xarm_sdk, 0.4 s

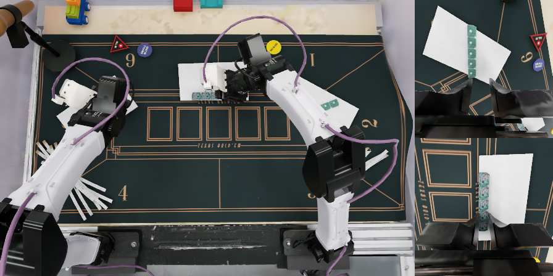R 442 -43 24, -1 64 -77, 100 1 -1, 23. L 387 286 57, 38 46 -80, 88 -44 17, 42. Camera 209 17 813, 12 -1 -99, -1 -100 1
right.set_servo_cartesian([442.4, -43.1, 23.6, -179.6, -39.6, 90.1])
right.set_gripper_position(212)
left.set_servo_cartesian([386.8, 286.0, 57.4, 168.2, -34.9, 70.3])
left.set_gripper_position(383)

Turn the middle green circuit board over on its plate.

right.set_servo_cartesian([442.7, -43.0, 23.7, -179.6, -39.6, 90.1])
right.set_gripper_position(149)
left.set_servo_cartesian([373.5, 302.9, 68.0, 178.5, -40.4, 62.8])
